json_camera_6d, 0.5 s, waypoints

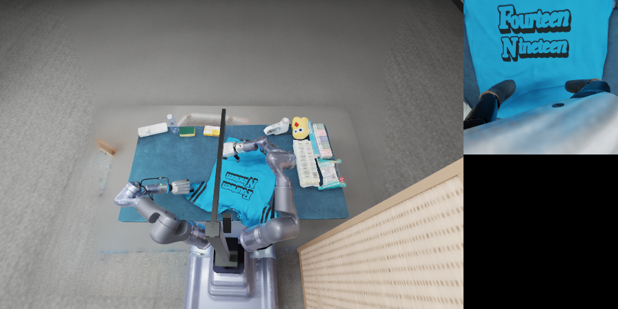R 1 26 1323, 21 54 81, -91 -20 37, 64, tips 13 79 139, 5 135 153, -5 80 82, -21 78 76, -36 78 70. L -291 210 1407, -2 19 98, 100 -3 3, 66, tips -9 79 138, 2 138 154, 12 75 84, 26 81 77, 40 82 66. Camera 1375, -2 -49 -87
{"right": {"position": [0.001, 0.026, 1.323], "rotation": [-0.366, 0.814, -0.451, -0.907, -0.204, 0.368], "gripper": 0.064, "thumb": [0.013, 0.079, 0.139], "index": [0.005, 0.135, 0.153], "middle": [-0.005, 0.080, 0.082], "ring": [-0.021, 0.078, 0.076], "little": [-0.036, 0.078, 0.070]}, "left": {"position": [-0.291, 0.210, 1.407], "rotation": [-0.037, -0.981, 0.191, 0.999, -0.033, 0.027], "gripper": 0.066, "thumb": [-0.009, 0.079, 0.138], "index": [0.002, 0.138, 0.154], "middle": [0.012, 0.075, 0.084], "ring": [0.026, 0.081, 0.077], "little": [0.040, 0.082, 0.066]}}

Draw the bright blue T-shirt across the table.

{"right": {"position": [0.001, 0.026, 1.323], "rotation": [-0.365, 0.815, -0.451, -0.907, -0.203, 0.368], "gripper": 0.061, "thumb": [0.013, 0.079, 0.139], "index": [0.005, 0.135, 0.153], "middle": [-0.005, 0.080, 0.082], "ring": [-0.021, 0.078, 0.076], "little": [-0.036, 0.078, 0.070]}, "left": {"position": [-0.289, 0.224, 1.430], "rotation": [-0.037, -0.980, 0.195, 0.999, -0.033, 0.024], "gripper": 0.063, "thumb": [-0.009, 0.079, 0.138], "index": [0.002, 0.138, 0.154], "middle": [0.012, 0.075, 0.084], "ring": [0.026, 0.081, 0.077], "little": [0.040, 0.082, 0.066]}}
